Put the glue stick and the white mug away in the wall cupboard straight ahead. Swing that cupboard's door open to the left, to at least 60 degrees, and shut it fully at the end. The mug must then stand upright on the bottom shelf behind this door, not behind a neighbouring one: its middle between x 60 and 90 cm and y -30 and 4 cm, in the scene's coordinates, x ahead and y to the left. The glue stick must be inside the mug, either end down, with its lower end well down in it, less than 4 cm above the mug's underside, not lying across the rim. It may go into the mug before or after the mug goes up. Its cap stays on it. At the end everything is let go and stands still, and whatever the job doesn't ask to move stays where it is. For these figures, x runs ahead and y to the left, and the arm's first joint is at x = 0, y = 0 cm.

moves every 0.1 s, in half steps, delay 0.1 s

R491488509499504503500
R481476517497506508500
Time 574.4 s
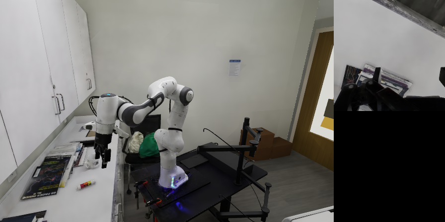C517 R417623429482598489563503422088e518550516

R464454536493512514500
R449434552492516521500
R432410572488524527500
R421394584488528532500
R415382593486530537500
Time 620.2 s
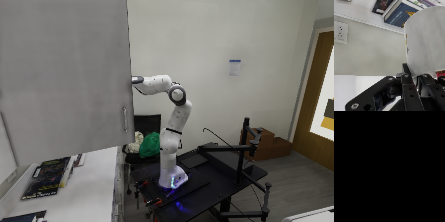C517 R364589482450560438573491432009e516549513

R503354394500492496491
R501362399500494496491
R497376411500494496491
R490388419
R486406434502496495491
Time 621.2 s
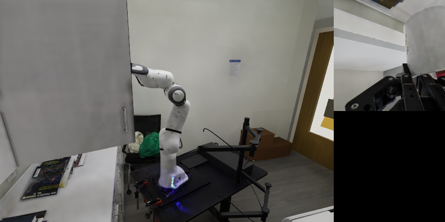C517 R368554453456560433579491439009e512549511

R484478494
R487480495
R487480495
R488480497
R488482497
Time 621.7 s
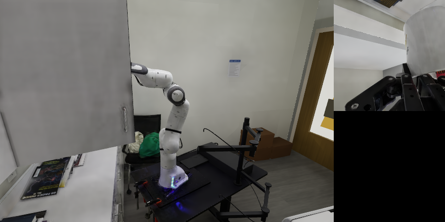C517 R367553452456560433579491439009e511549510

R490486498
R493492499
R498496501
hold
R502502504
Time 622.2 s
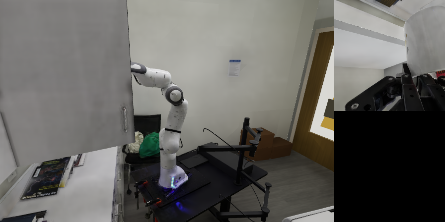C517 R366551451456561434578490439009e508548510

R503502503
R503502503
R503502501
R504502500
R504502500
R504502500
R503502501
R487502499500506500491
R470502496500510500491
R441504491499520498491
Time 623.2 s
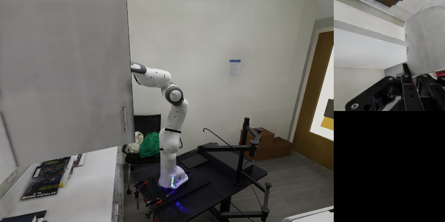C517 R365551451456561435578490438009e507548509

R413502487498528501491
R384500480498536501491
R365498477498540501491
R355496475496542500491
R351494475496542500491
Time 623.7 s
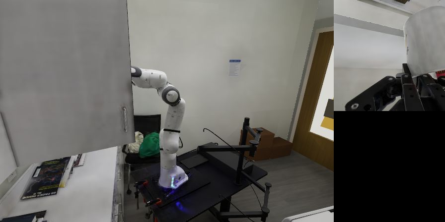C517 R352553450445562444565490425009e500548507

R351492475495542502491
R351490475495540502491
R364494476495536502491
R377496476495532502491
R409504477495522504491
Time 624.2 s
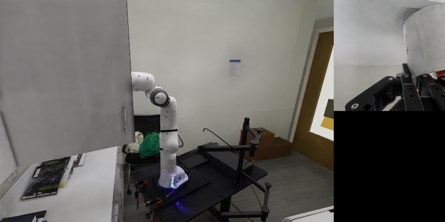C517 R330555447434563460543489410009e483551503

R435512477495514504491
R460506479496506506491
R477498482496502506491
R486498484
R489498485
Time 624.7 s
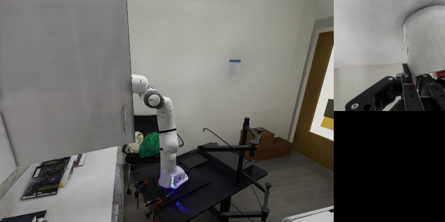C517 R322557446430562464536487408009e475553501

R489498485
R489498485
R490498487
R492498493
R495498498
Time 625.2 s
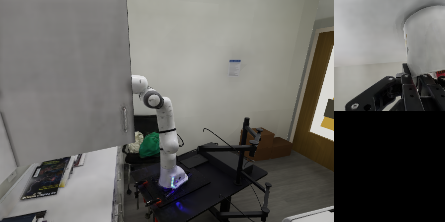C517 R321557444430561464537487408009e474554501

R496498502
hold
hold
hold
hold
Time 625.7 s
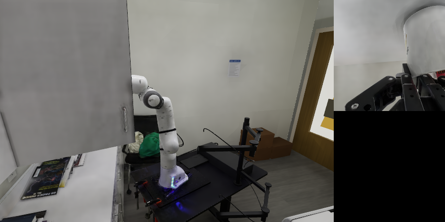C517 R321557444429561464536487408009e474554500

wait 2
R498502501502500499519
R498502501502500499519
R498500501502500499519
R499502503502500499509
hold
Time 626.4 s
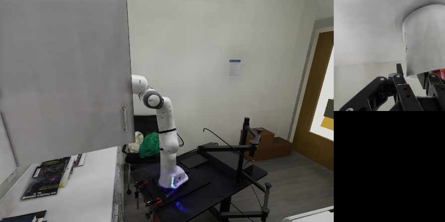C517 R320557444429561464536487408029e474554500

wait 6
R507486506
R516470510
R544448520
R569428532
R500500500500500500500
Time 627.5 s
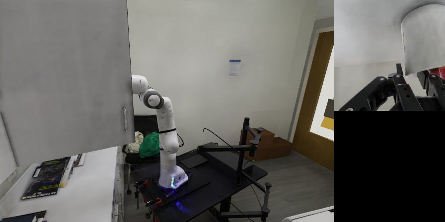C517 R321555444429560464535486407029e474554500

R500500500500500500500
R492532493
R493532494
R500524496
R505520498
